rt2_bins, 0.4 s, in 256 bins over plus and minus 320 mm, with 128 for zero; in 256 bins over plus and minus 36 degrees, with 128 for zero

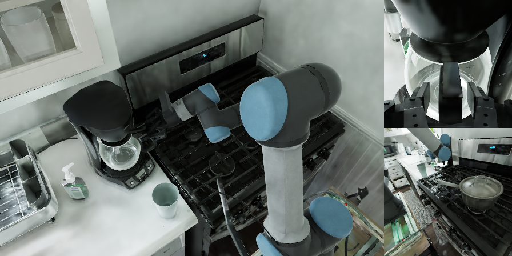R 604 259 174, 34 80 -50, 92 -39 -1, 40. Camera -59 516 991, 53 -38 -75, -58 -81 0

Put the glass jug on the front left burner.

0 128 129 127 128 128 128 134
